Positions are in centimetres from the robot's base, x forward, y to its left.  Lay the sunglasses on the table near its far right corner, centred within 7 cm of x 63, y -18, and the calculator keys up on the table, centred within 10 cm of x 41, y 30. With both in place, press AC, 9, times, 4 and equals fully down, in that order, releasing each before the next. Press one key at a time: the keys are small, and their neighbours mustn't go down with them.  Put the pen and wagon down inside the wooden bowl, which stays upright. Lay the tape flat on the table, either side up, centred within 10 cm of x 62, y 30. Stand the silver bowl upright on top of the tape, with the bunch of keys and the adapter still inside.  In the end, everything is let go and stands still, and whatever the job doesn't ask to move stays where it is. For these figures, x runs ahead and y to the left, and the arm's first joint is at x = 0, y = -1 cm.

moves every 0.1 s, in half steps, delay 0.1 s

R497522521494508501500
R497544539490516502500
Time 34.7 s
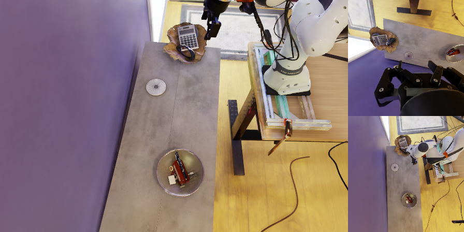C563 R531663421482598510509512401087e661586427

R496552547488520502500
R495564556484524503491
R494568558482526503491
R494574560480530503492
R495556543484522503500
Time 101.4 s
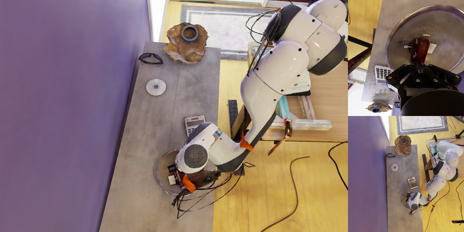C563 R511755321491598520409500458014e592622371

R502506502
R502506502
R504506501
R505506503
R503494506
R504482510
R501450518
R498420525
R495388531
R494362538
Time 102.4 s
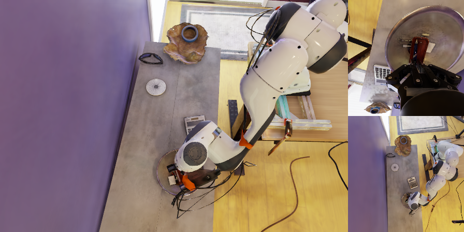C563 R510753321490598518409499457014e591620372

R500384536
R506416534
R511450529
R511472527506500499490
R508480523508500499490
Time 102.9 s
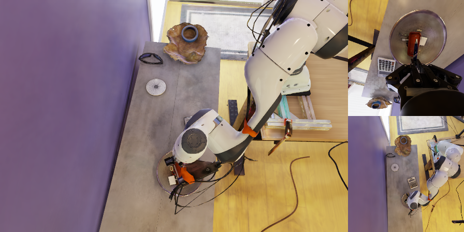C563 R509739323491598516409498458014e593612378

R505480517
R504478510
R503482504
R502490500
hold
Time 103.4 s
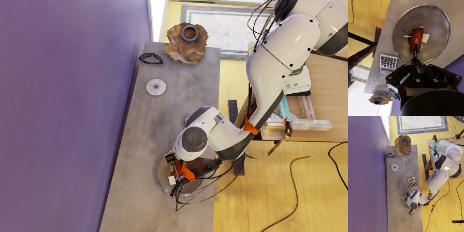C563 R510737325491598519410500457014e594611379

hold
R498506500
R498504498
R496504499
R495504497
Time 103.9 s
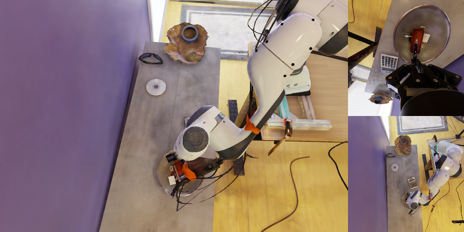C563 R510736326491598519410500457014e595610379

R497504496
R497504496
R497504496
R497504496
R498494525498492498490
R501484553497484496490
R503478564497482496490
R506472584495478495490
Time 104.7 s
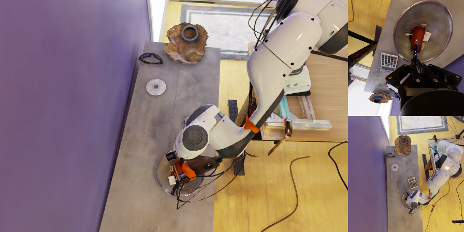C563 R510736329491598520410501455014e595609380

R512468593495476493490
R515468601492474491490
R518472604492466489490
R520474604492460489490
R520478592492460489490
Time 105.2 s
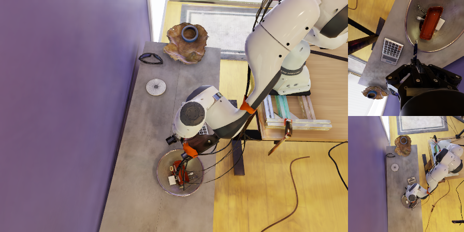C563 R509734345493598519417504444014e595602388

R522480590490462490490
R521482588490460490490
R522482592490460490490
R519482566490468492490
R517482566491470493490
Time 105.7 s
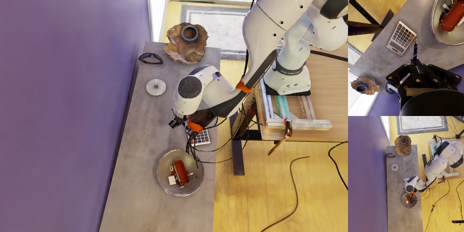C563 R511733363496599516431509428014e596596398

R516484568491468493490
R516486580491466493490
R514486567493472493490
R512486571493472493490
R513484573491470493490
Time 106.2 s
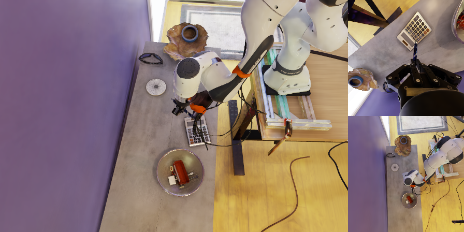C563 R513733378499599514443511418014e597592406

R512486581491466493490
R509486565491472495490
R510484569491472495490
R510484571491470495490
R510484581491468495490
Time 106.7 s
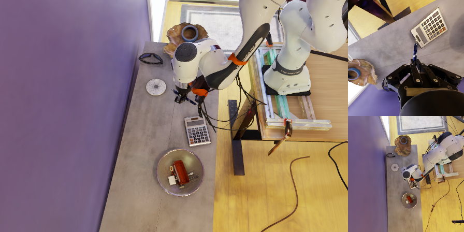C563 R515732393503599513458512410014e598590412

R507486566491474497490
R506486570491472497490
R507486576491470497490
R507486586491468495490
R504486570491474497490
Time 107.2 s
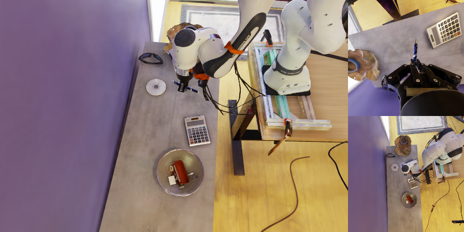C563 R516732407506599511473512404014e599589417

R503484575491474497490
R503484577491470495490
R504486584491468495490
R506486570493474497490
R506486572493474495490
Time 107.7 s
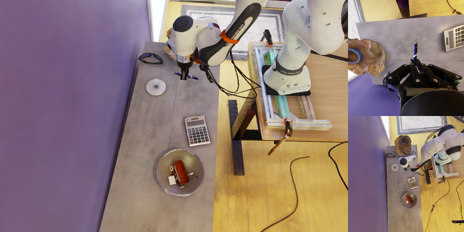C563 R517732423508599510489511401014e599588422

R507486574493470495490
R507486586493466493490
R506486572493474493490
R507486576493472493490
R505488578492466491490
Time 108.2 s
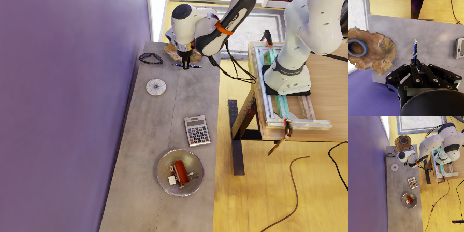C563 R518733437510599510505509401014e598588426

R504490583492464491490
R501494591494460491490
R499496598494458489490
R494498582496462490490
R490508585497468492490
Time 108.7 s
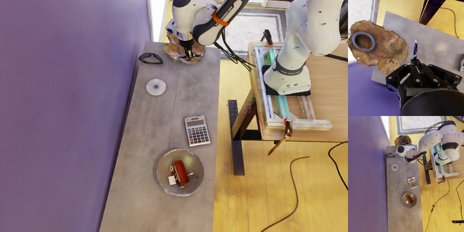C563 R521733452514599509526505404014e598588429

R489518587499474492490
R490526597499476492490
R487524579499480494490
R486538573499478496490
R483552568497476496490
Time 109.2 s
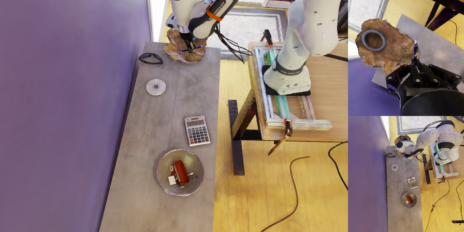C563 R523736466518598510539503408014e593590432

R482566570497472496490
R480558558497478496490
R478564559496484499490
R475564557496488501490
R473564557496492503490
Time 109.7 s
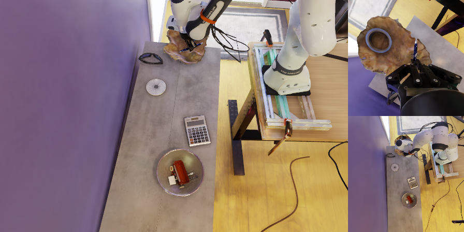C563 R525745477520597512549501413014e584596434

R475548543496494503490
R474544539497496505490
R473538533495496505490
R475534531495496505490
R477532530495496505490
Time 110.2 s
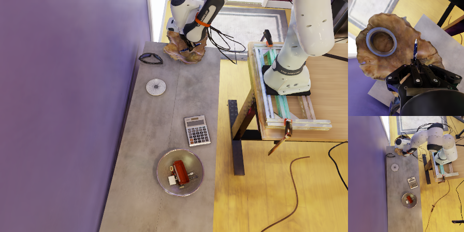C563 R525753485521597513551501414014e578601437

R476528528495496505490
R477526522495496505490
R476518516497496505490
R475520510497498505490
R476520504497498505490
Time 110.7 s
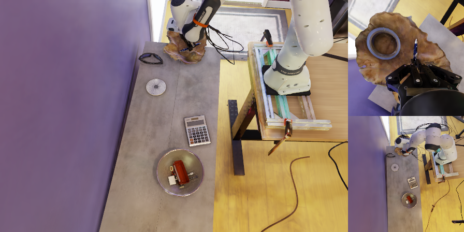C563 R525757489521597513551500414014e575604439

R476522504495498507490
R478522504495498507490
R478520504495498505490
R482518503495498505490
R484516501495498505490
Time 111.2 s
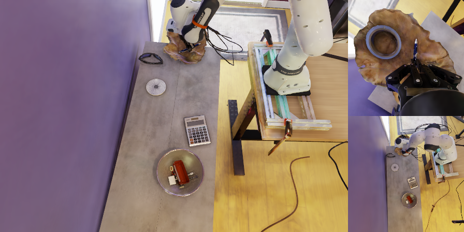C563 R524759489521597513551501414014e574606439

R484516501494498503515
R486514500494496503515
R486514500494496503515
R490514500496498503507
R495514497
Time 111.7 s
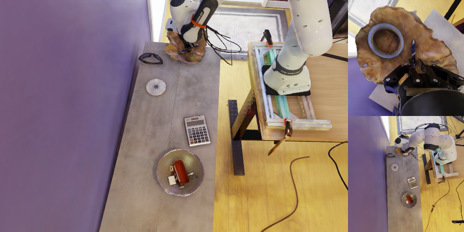C563 R522759490519597512552500414029e573606440

R499512494
R503510495
R505508495
R507506495
R507506495
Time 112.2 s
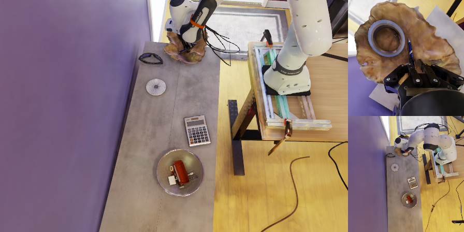C563 R521760490518598512552501415028e573607441

R507506495
R507506495
R507506495
R507506495
R507506495
R507506495
R507506495
R507506495
R507506495
R507506495
R507506495
R507506495
R507506495
R507506495
R507482495502486498500
R508458497505470495500
R510438500509458492500
R513418504511452494500
R519404517513450494500
R529400527513448496500
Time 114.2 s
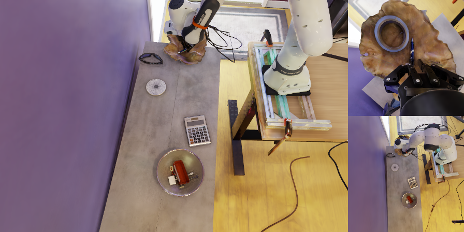C563 R521758490519597518568500427028e574605440

R542408542513448496505
R549418548511448496505
R551430550510452498507
R547440547508458499500
R541446538508464499500
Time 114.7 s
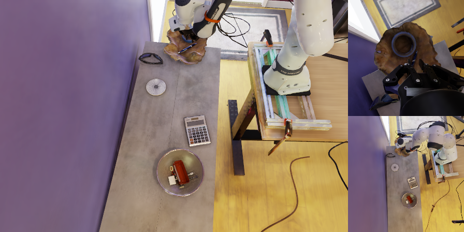C563 R526748499515594530588501452034e580599439

R528452522506474501500
R521456515504478501500
R518456511504480501500
R517458513504482501500
R517458513505484503500
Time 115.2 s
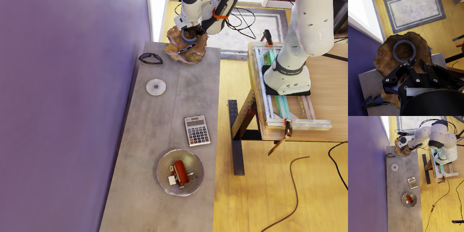C563 R530746504513593535594500467036e583597440

R517458513505484503500
R518458513505486503500
R518458513503486504500
R514460508503490504500
R511462502501492504500
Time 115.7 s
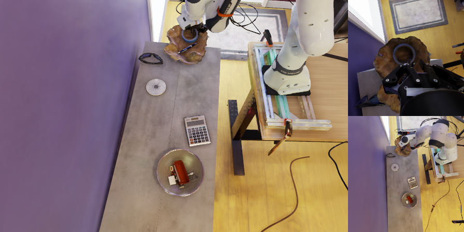C563 R532745507510592537597500474036e585596440

R508464499501496504500
R506466497
R506466497
R506466497
R506468497
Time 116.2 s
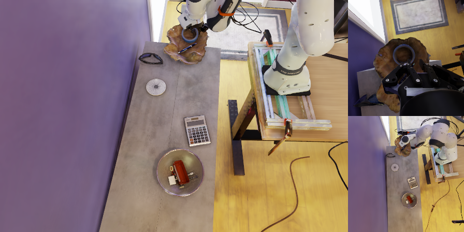C563 R533744508510592538597500476036e586595441

R503474495
R501484496
R500494498
hold
R499504504
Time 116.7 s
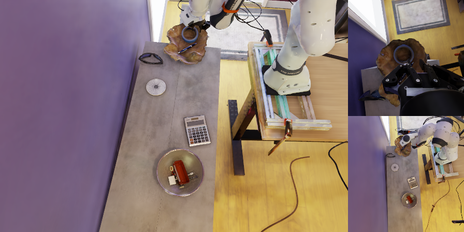C563 R533739507507592537597502477036e590593440

R499506504
R499504504
R499504504
R499504504
R499504504
R499504504
R497504505
R495504505
R495502505
R494500503
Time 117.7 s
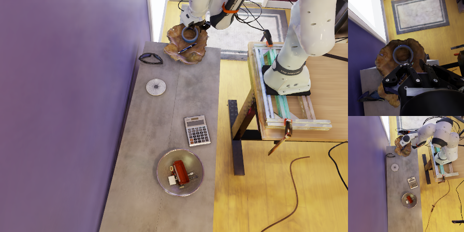C563 R534740507508592538597501477036e590593440

R496500501
hold
hold
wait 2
R500524514492500499500
R501548530482500499500
